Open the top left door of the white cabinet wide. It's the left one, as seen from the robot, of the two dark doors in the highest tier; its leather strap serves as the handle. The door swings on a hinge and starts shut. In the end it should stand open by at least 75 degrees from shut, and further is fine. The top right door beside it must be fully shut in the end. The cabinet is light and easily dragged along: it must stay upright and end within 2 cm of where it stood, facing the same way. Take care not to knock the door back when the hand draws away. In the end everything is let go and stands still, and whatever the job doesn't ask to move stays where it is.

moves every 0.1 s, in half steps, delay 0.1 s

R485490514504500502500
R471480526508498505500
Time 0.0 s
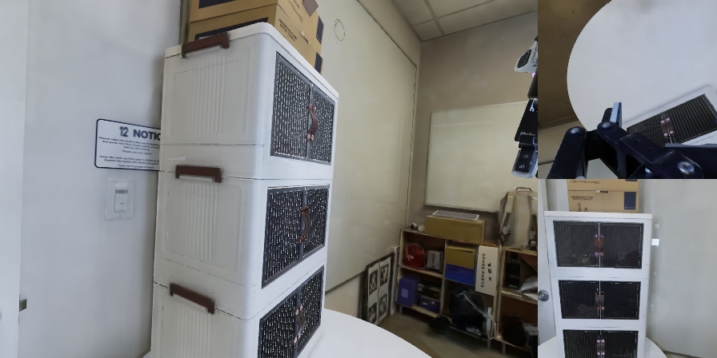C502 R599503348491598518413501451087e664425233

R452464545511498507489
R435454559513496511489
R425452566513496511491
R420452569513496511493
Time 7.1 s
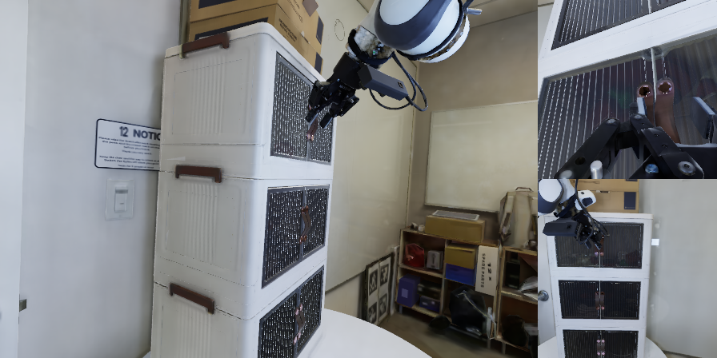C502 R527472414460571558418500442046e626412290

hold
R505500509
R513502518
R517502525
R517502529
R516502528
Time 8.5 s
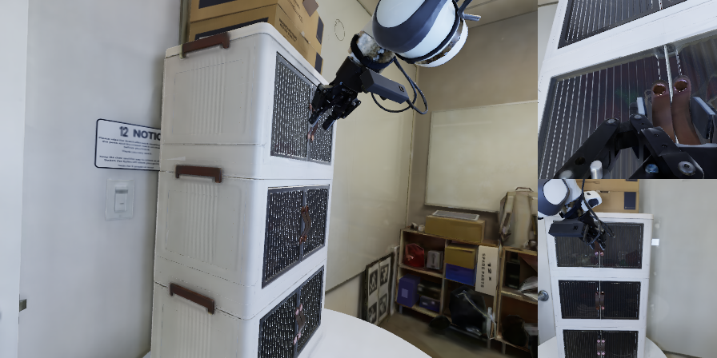C502 R530473418459571557418499443047e626412290

R589498458502500499495
R597498444502500499493
R601498435
R598498426501500497494
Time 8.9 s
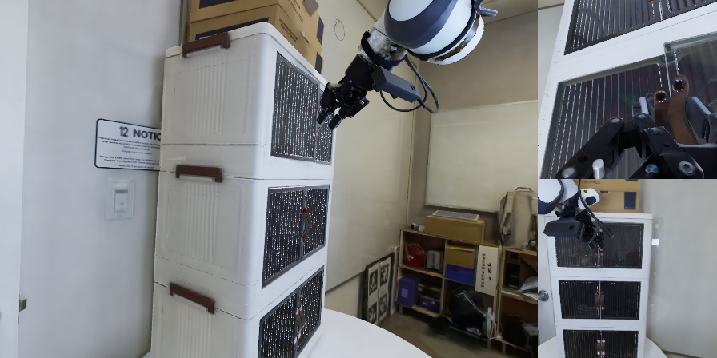C502 R535472413459571557418499443038e630411285

R595498420
R589498415502500499495
R582498411
R575496407502500499494
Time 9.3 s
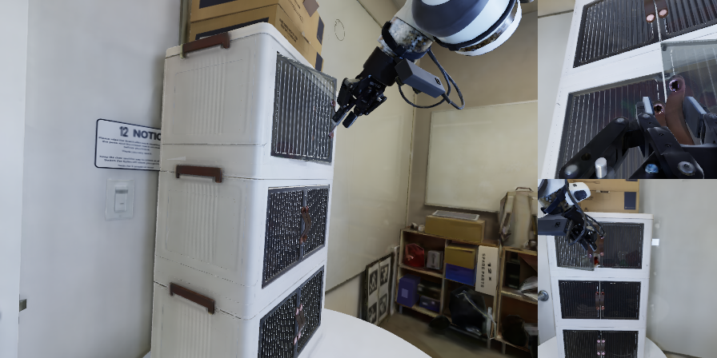C502 R542472404460571557418500443033e636410276

R568496404
R559498400501504502487
R553498397501506502490
R543500393500516500474
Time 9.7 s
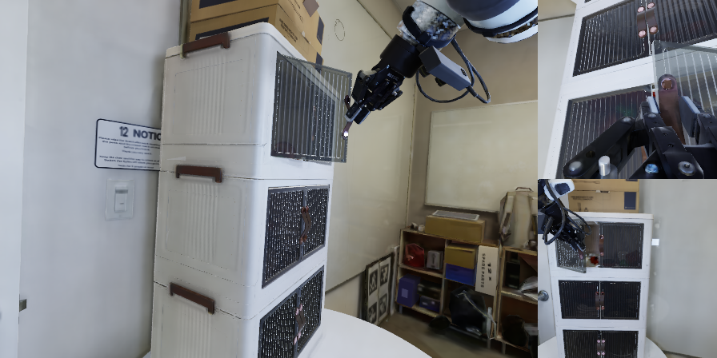C502 R545472392459571558418500442020e640410265

R536500392500524500481
R523500386500536500481
R513500381499542498481
R500500379499546498490
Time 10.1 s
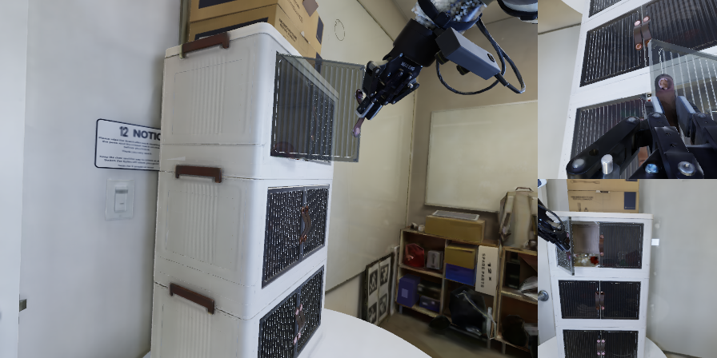C502 R547472380468571563411500454020e640413251

R490500378500548500490
R481500386502546499490
R476498400502540499490
R476498421502530499490
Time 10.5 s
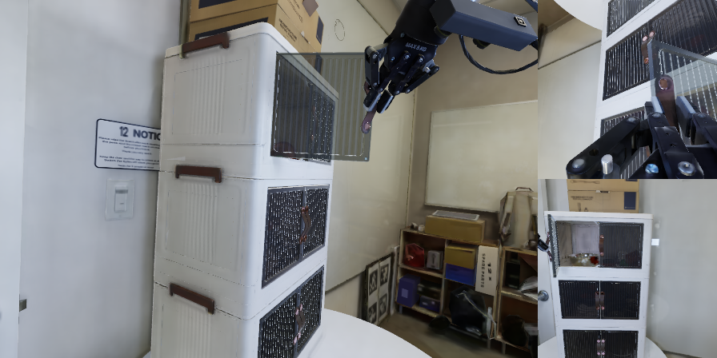C502 R546472367482571568403500475020e636418237

R479498441500526500490
R481498456500522500490
R484498465500520500490
R485498471500516500490
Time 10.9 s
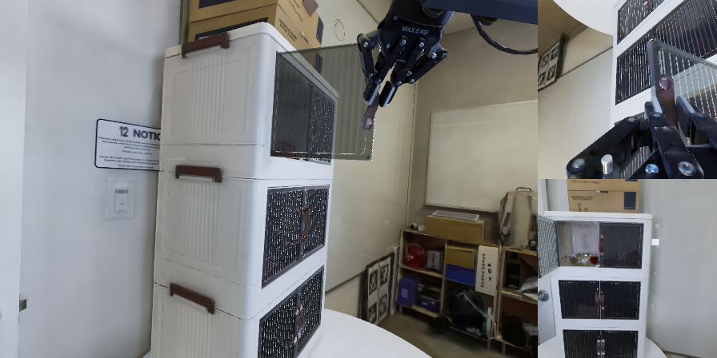C502 R542472358493570571401500490020e633423229

R488498477500512500490
R489498478500510500490
R489498478498510501490
R488498479498510501490
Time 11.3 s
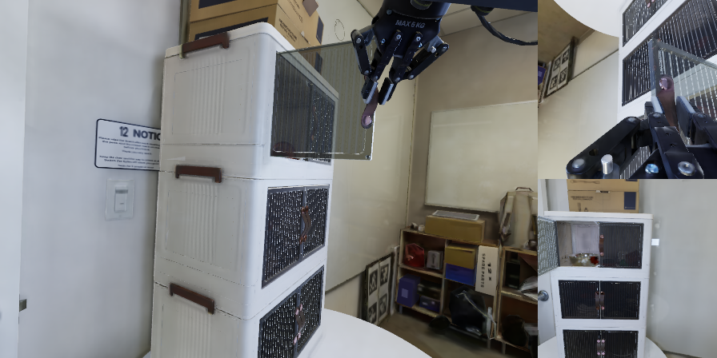C502 R541472355497570571400500495020e631424228

R488498479498510501490
R491498485498508501490
R494498490
R497498495
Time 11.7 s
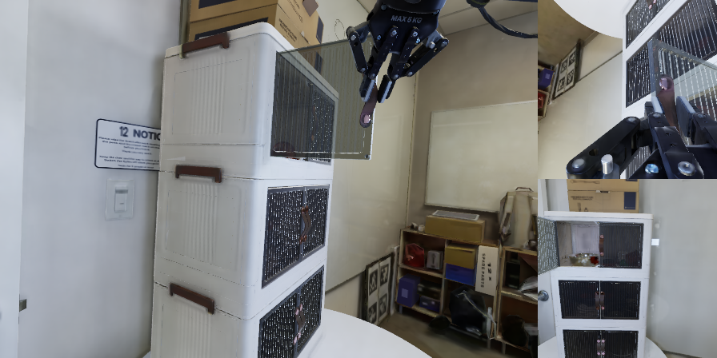C502 R539472353500570571400500500020e629425227

R498498497
R498498497
R498498497
R497498495
R497498495
R497498495
R497498495
R497498495
R497498495
R497498495
R497498495500500500540
R496496493500500500540
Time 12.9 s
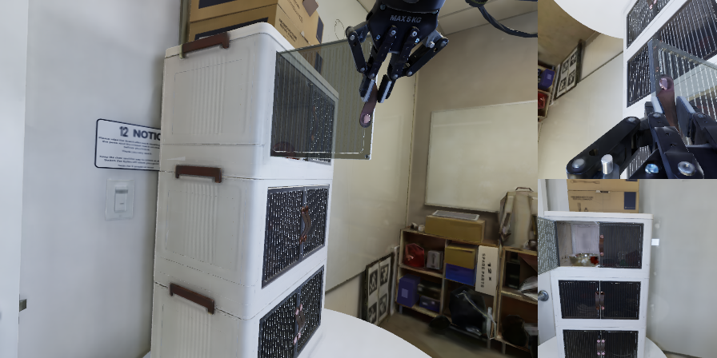C502 R539472353500570571400500500020e629425227

R496494489500500500540
R503496486497502499540
R512484474496502498540
R519470461496504498538
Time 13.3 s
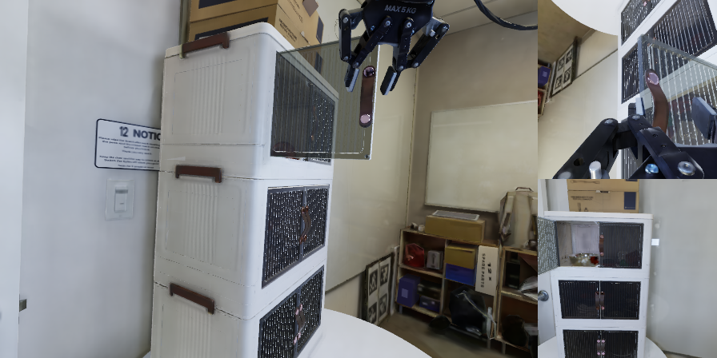C502 R536469352498569572400499498059e629425226

R530438440495504496529
R539410425493504497519
R540426439493502497509
R537458457493500497500
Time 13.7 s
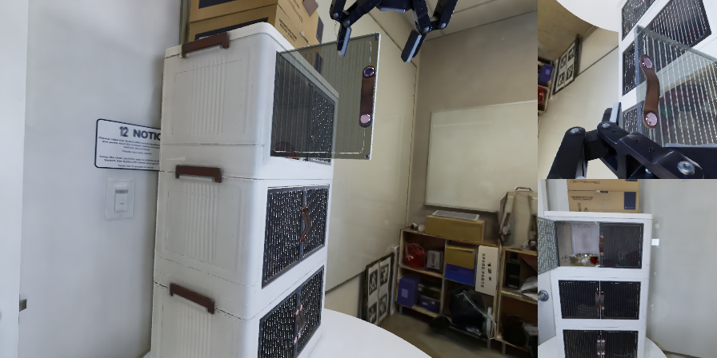C502 R536457345499568573400498500087e631426224

R534494475492500495500
R532514488491500493500
R531516489491500493500
R529516490491498493500
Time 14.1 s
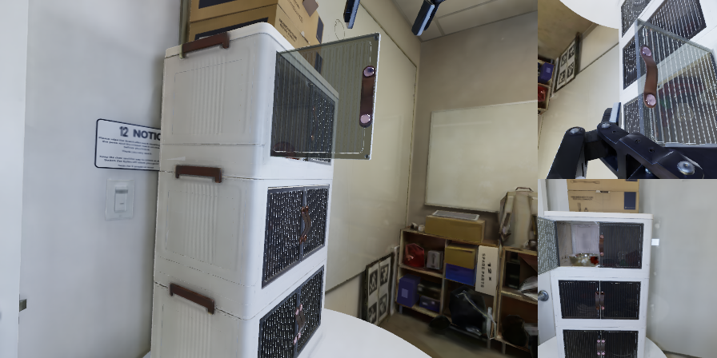C502 R537455343499568573400498501087e633427223

R525512492492498495500
R521508492
R514506492
R506504494
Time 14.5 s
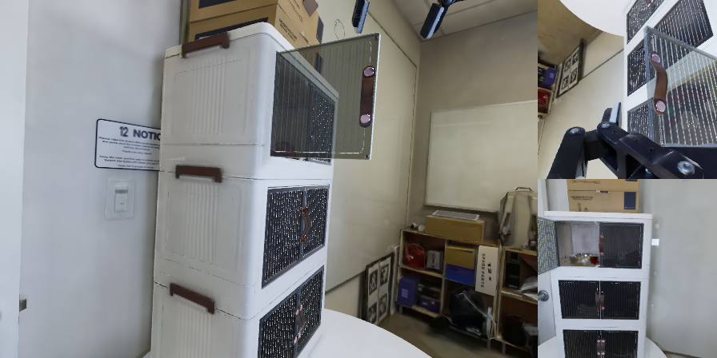C502 R540456342500571570400500500087e634428222

R502502496
hold
hold
R498500504
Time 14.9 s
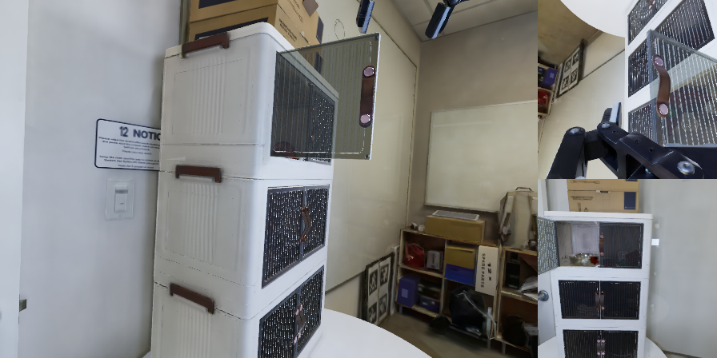C502 R541456341500571571400500500087e635428222

R498500504
R498500504
R498500504
R497500502
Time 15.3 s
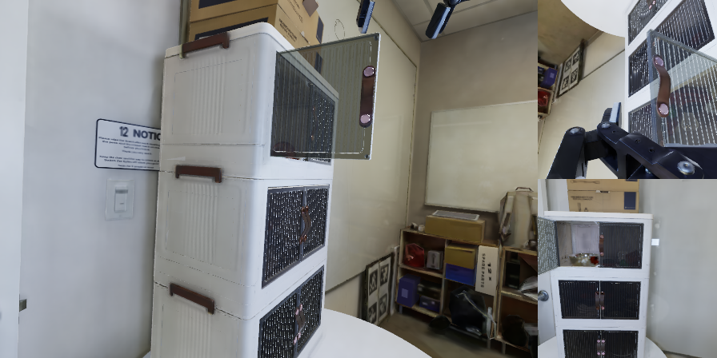C502 R541456342500571571400500500087e635428222

R497500502
R497500502
R497500502
R497500502
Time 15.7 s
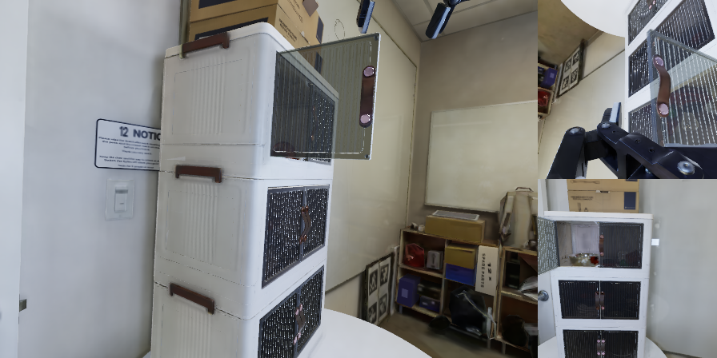C502 R541456342500571571400500500087e635428222

R497500502
R497500502
R497498502
R497498502
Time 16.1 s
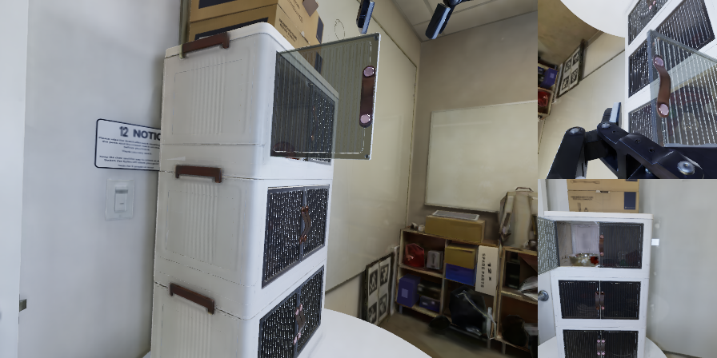C502 R541457342500571570400500500087e635428222

R497498502
R497498502
R497496502
R497496502
done
